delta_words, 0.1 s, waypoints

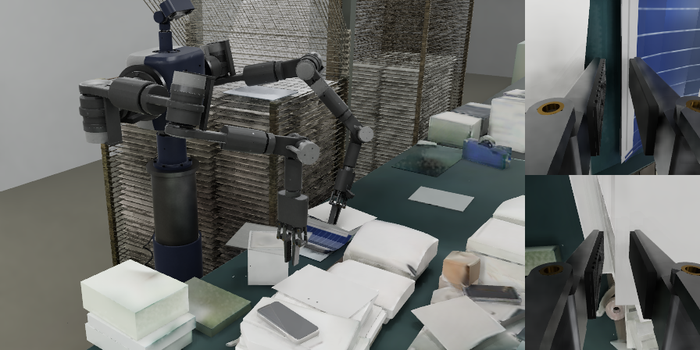R 82 769 1426, 0 100 0, 75 0 -66, 18. L 267 901 1972, -29 89 -36, -55 -46 -70, 16. Camera 951, 0 34 94, 100 0 0

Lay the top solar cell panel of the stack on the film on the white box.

R right 1 down 8 near 1 tipaway 0 open 1 L right 0 tipaway 0 open 2
